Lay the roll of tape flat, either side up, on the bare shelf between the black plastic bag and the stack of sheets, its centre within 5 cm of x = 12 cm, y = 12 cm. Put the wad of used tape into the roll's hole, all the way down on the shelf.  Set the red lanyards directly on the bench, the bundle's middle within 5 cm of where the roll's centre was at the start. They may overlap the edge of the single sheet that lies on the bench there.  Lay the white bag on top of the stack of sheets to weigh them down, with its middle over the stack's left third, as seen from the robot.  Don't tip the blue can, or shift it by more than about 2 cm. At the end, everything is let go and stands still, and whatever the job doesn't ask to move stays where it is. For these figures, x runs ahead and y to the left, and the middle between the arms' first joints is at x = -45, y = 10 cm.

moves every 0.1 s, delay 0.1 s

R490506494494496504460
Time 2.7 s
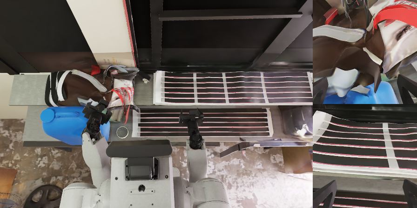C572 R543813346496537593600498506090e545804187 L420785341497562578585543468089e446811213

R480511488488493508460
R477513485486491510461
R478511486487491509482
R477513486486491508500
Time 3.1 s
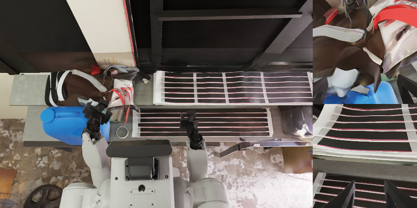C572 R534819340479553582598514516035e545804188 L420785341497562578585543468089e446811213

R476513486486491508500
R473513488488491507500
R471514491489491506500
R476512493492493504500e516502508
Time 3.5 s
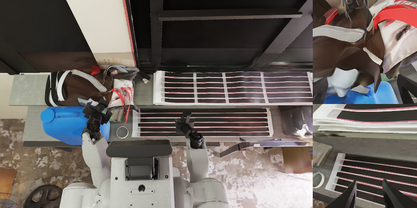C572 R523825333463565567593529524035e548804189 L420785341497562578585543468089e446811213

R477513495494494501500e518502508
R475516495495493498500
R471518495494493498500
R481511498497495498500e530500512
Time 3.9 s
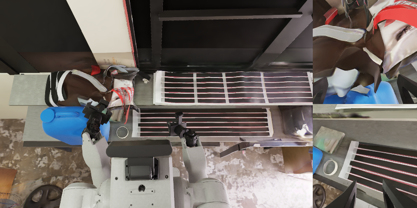C572 R511831330456569557590534529035e553805193 L420785341497562578585543468089e446811213

R482512499499494495500
R480515501500495493500
R470517500499494494500e510504517
R475509499499495498500e513502514
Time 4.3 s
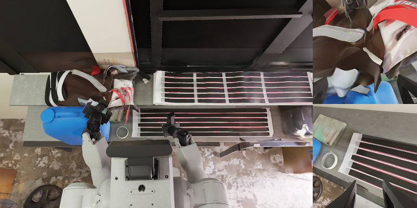C572 R500837328454573551588530536035e559806197 L420785341497562578585543468089e446811213

R485510503501496495500
R485515504501496492500
R471517501500494493500
R475509500500495497500e507503516
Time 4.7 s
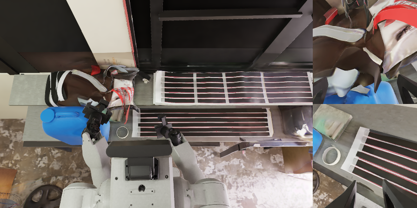C572 R491843327456577547587524542035e561807203 L420785341497562578585543468089e446811213

R480509503501496496500e509503519
R478514502501494494500
R475518504501494493500
R482511503500496496500
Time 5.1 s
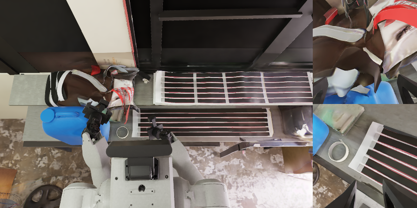C572 R481849326457579543585519549035e560809210 L420785341497562578585543468089e446811213

R480510503500496496500
R476515503500495494500e501504525
R471518505501493494500
R483511506501496496500
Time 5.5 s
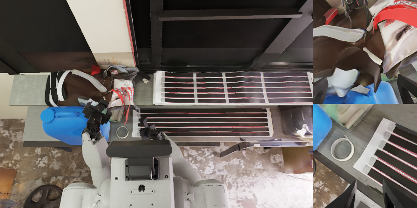C572 R469855325457582539582516556035e558811217 L420785341497562578585543468089e446811213

R485513507501496495500
R480519507501495494500
R473522508500493494500
R482511509501495496500e499502529
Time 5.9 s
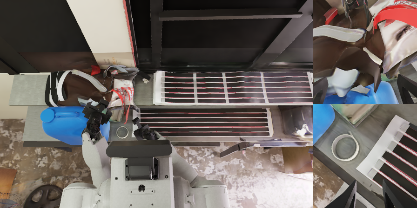C572 R462863326461585535578511561035e556812226 L420785341497562578585543468089e446811213

R484512511501495495500e500501532
R484519513501494494500
R483524515501493493500
R486515512501495496500
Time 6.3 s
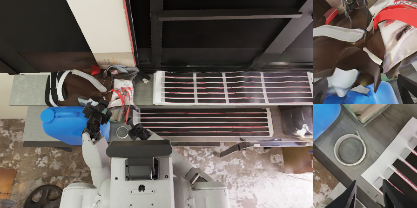C572 R455871328465588531574506567035e553812237 L420785341497562578585543468089e446811213

R486511510501496497500
R487510510501496497500
R488512508501496497500e499497527
R491508508501497497500e502496526
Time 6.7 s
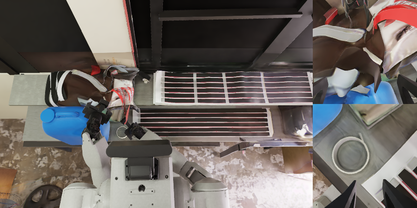C572 R448876329465589528569505572035e550812245 L420785341497562578585543468089e446811213

R496505510502498497500
R501505511502499497500
R499506507
R497506506501498498500e502497516
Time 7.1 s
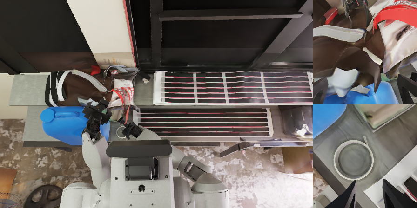C572 R447879331467590527568503573035e549811252 L420785341497562578585543468089e446811213

R494504504e503496518
R496503507502498499500
R502502509
R504501506
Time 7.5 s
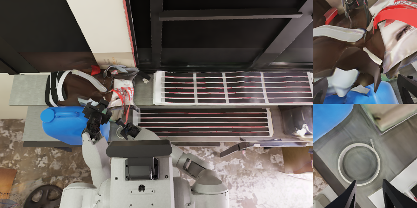C572 R443880331466590526565503576035e549810256 L420785341497562578585543468089e446811213

R503500503
R502500502
R502500502
R502500502
R503500502
R503500501
R502500501
hold
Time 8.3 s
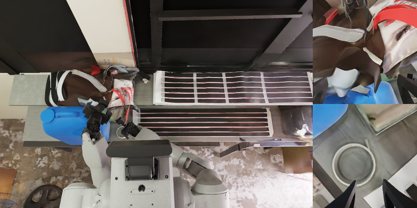C572 R444881332467590527565502576035e549810256 L420785341497562578585543468089e446811213

hold
hold
R499503501
R499506502
R499505503
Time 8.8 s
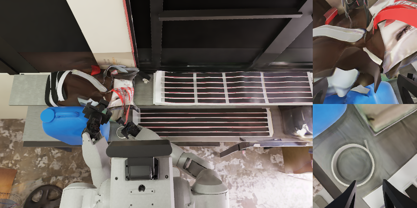C572 R444881333467590528566501575035e549810257 L420785341497562578585543468089e446811213

R499506502e502497512
R496505501e502496514
R498504503
R501505505
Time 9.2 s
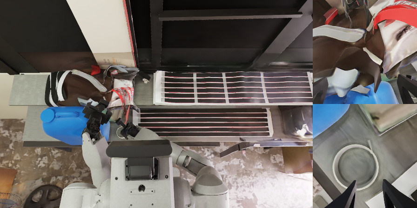C572 R442884332466590527565501576035e549809260 L420785341497562578585543468089e446811213

R501506505
R499506502
R499506501e502496512
R497505502e502495514
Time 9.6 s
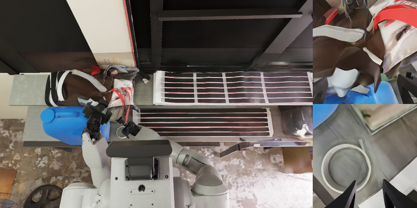C572 R444886334467590528566501575035e549809262 L420785341497562578585543468089e446811213

R499503504
R500504505
R500507503
R499506501e500497510
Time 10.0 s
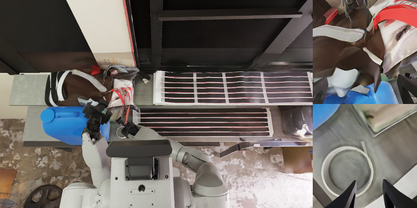C572 R444889335468590528566500575035e549808265 L420785341497562578585543468089e446811213

R497505501e500496512
R497504504
R499504504
R498506502
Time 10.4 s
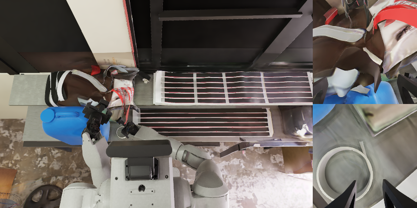C572 R443891336467590528565500576035e549807268 L420785341497562578585543468089e446811213

R496506501
R495504501e497496510
R494503501e497496512
R496504504
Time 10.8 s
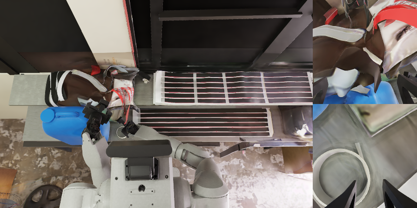C572 R441893335467590527565501576035e548806270 L420785341497562578585543468089e446811213

R498504505
R497505503
R495505502
R495504501
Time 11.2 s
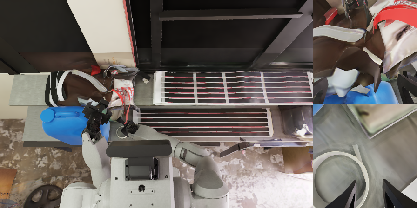C572 R442895338468590528566500575035e547805272 L420785341497562578585543468089e446811213

R495504501e496497508
R495505500e496496509
R497505502
R497505501
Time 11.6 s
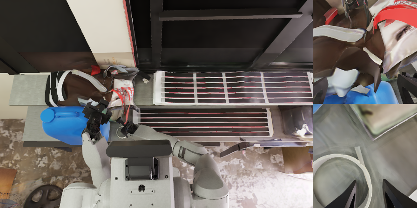C572 R440897338467590528565500576035e545805274 L420785341497562578585543468089e446811213

R499507500
R500500500
R500500500
hold
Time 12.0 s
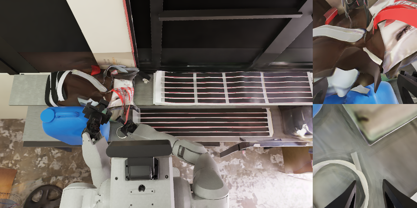C572 R440897339467590528566501575035e544804275 L420785341497562578585543468089e446811213

R499501498
R499498498499500500464
R499496498499500500464
R501498499500499500479
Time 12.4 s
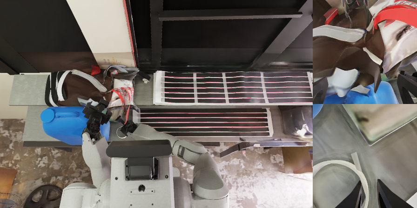C572 R440897339467590528566501575014e544804275 L420785341497562578585543468089e446811213

R500499498500499500494
R502501499500500499494
R501501498499500500494
R505485497
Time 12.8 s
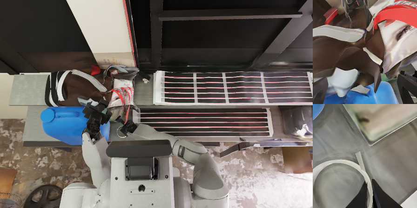C572 R440896339467590528565500576007e546804275 L420785341497562578585543468089e446811213

R510469496
R509478497
R507494501
R504504499
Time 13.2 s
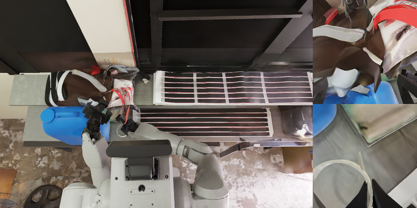C572 R443887340466590529565500576007e551804275 L420785341497562578585543468089e446811213

R500502497
R499501497
hold
hold
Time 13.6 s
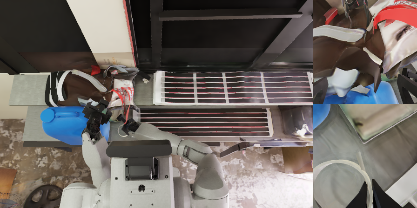C572 R443888339467590528565501576007e551804275 L420785341497562578585543468089e446811213

hold
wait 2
R519487496
R538475491500501500494
R553472488
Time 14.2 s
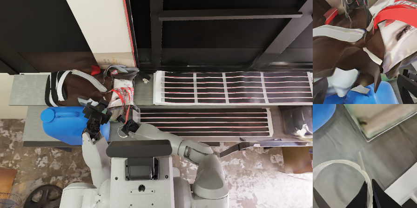C572 R445882335464589527564503577007e558803273 L420785341497562578585543468089e446811213

R563476492501502498494
R560474492501502498494
R553470491e556479496
R546463493500501499494e552475502
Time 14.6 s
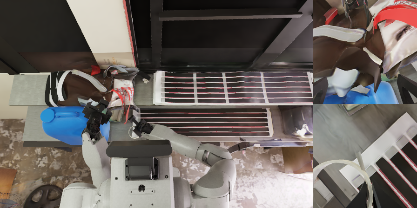C572 R468872332467590528567501574007e579799268 L420785341497562578585543468089e446811213

R544457499
R539450507
R534448510
R525447509e531472513
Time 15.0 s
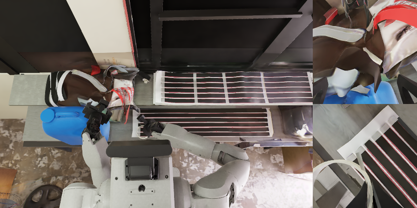C572 R482854331468591527567501575007e594790269 L420785341497562578585543468089e446811213

R519446509e527471519
R517439517
R515438519
R513442526
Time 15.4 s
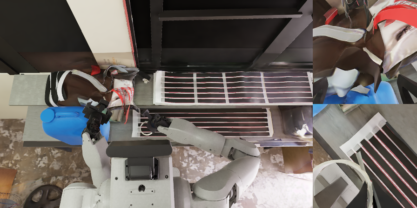C572 R487833334467591526567503574007e603780276 L420785341497562578585543468089e446811213

R511443533503501499494e516453542
R505455538e507459542
R502462546502502500494e500464541
R499466552502502500494e495467540
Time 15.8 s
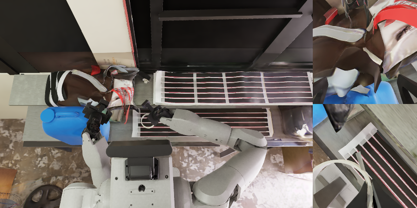C572 R488820342467591526566502575007e606768288 L420785341497562578585543468089e446811213

R500476541503502500494e497472532
R495483539503502500494e492477529
R492489538
R489490540
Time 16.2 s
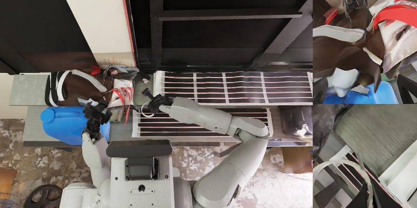C572 R487814358469590529568500573007e604760298 L420785341497562578585543468089e446811213

R494495526
R495498525501501500494e492480521
R494501529e490476525
R494497538e487475527
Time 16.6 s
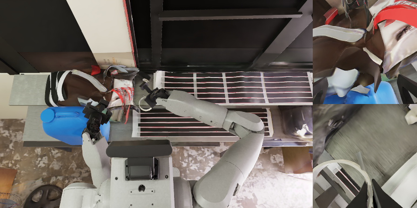C572 R485818364469592525568502573007e599757305 L420785341497562578585543468089e446811213

R496490534503502500494
R496495521503502501494
R497508510e496486511
R498516503e497485511
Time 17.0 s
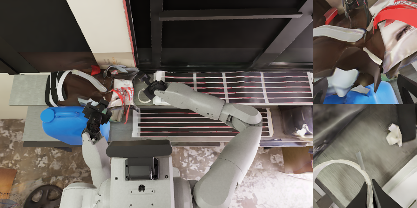C572 R482817374469590530570500571007e596751311 L420785341497562578585543468089e446811213

R501510507
R499497514
R498496512
R499503505
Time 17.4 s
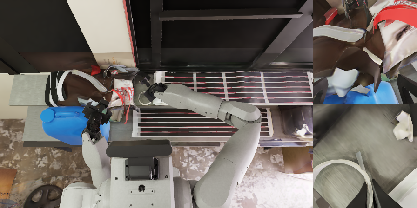C572 R483821375470591529570500571007e595749313 L420785341497562578585543468089e446811213

R499505503e498496504
R499505503e498496504
R499503502
R498499504
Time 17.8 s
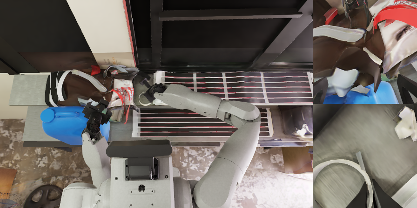C572 R483825375470591529570500572007e594749313 L420785341497562578585543468089e446811213

R499498503
R500498502501500500524
R500498502501500500524
R500498503501500500518
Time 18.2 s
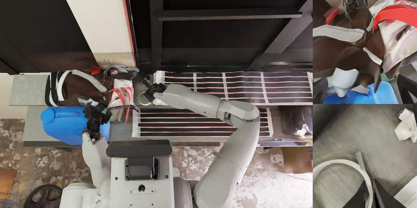C572 R483825375470591529570500572027e594749314 L420785341497562578585543468089e446811213

R500498503
R500498502
hold
hold
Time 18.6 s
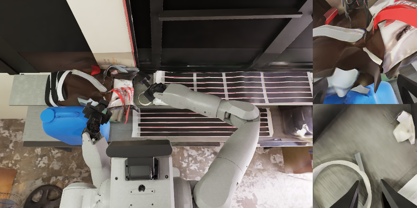C572 R483824376470591530570500572029e594748314 L420785341497562578585543468089e446811213

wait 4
R499488500
R500476500
R499473513503505500519
R499476527506510499519
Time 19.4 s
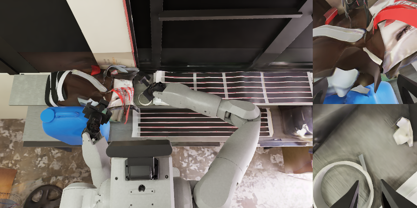C572 R482819376470590530570500571033e594747314 L420785341497562578585543468089e446811213

R499489526506509499510
R495497516504506499500
R496500510502505499500
R497500508502504500500e493496506
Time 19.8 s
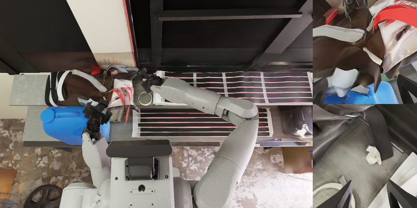C572 R482812387476587542578492562047e591746317 L420785341497562578585543468089e446811213

R497502505501503500500e495496505
R501500507501503499500
R500499508501503499500
R499498508502503499500
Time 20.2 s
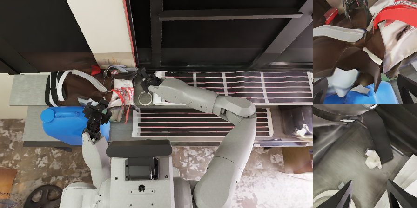C572 R481814389478587544581491558047e588746318 L420785341497562578585543468089e446811213

R498499507502503500500
R498500503
hold
hold
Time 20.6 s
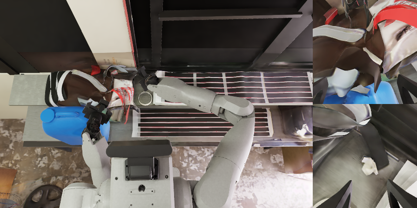C572 R480813391479586547582490556047e586747319 L420785341497562578585543468089e446811213

hold
R498514505497503501500
R495527512494506502500
R494523508495504501500
R492520504
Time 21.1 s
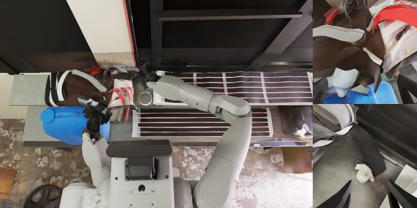C572 R480819397482588545586492550047e583749320 L420785341497562578585543468089e446811213

R492519505
R496516506
R499513500
R499510497
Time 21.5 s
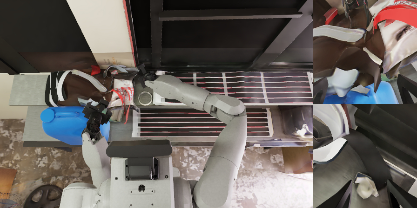C572 R478823398481588544586493551047e579751320 L420785341497562578585543468089e446811213

R500508498
R499507498
R499507498
R499506498
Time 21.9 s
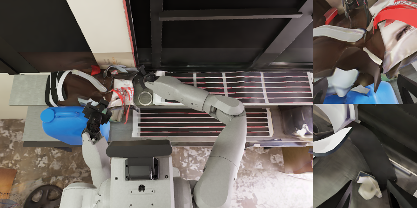C572 R478824398480588544586494551047e579752320 L420785341497562578585543468089e446811213

R499506498
R500505497500500500460
R500505497500500500460
R501506497499500500468
